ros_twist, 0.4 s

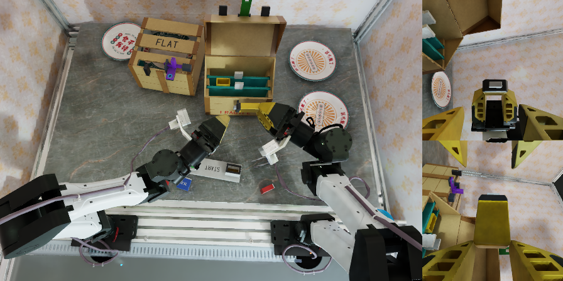R 293 -142 255, 51 85 12, -18 -3 98, 33. L 258 -48 248, 73 -67 9, -15 -3 99, 52. Camera 10 -29 844, 32 2 -95, 3 -100 -1

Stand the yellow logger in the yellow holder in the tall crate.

right_twist: {linear: {x: 0.000, y: 0.000, z: 0.000}, angular: {x: 0.00, y: 0.00, z: 0.00}}
right_gripper: {position: 0.000}
left_twist: {linear: {x: 0.044, y: -0.039, z: 0.006}, angular: {x: 0.10, y: -0.03, z: -0.12}}
left_gripper: {position: 0.053}
